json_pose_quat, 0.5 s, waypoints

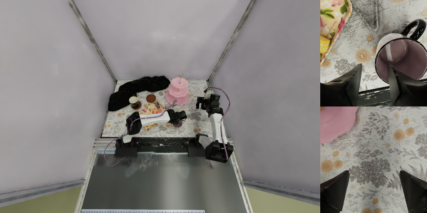R 286 -342 191, 76 0 -65, 0 -100 0, 83. L 175 -93 107, 49 -12 -87, -25 -97 -1, 41. Camera -168 3 961, 49 2 -87, 0 -100 -2
{"right": {"position": [0.286, -0.342, 0.191], "rotation": [0.000, 0.908, 0.001, 0.418], "gripper": 0.083}, "left": {"position": [0.175, -0.093, 0.107], "rotation": [0.029, 0.958, -0.125, 0.258], "gripper": 0.041}}

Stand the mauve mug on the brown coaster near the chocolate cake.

{"right": {"gripper": 0.084}, "left": {"position": [0.181, -0.092, 0.067], "rotation": [0.011, 0.954, -0.120, 0.275], "gripper": 0.040}}
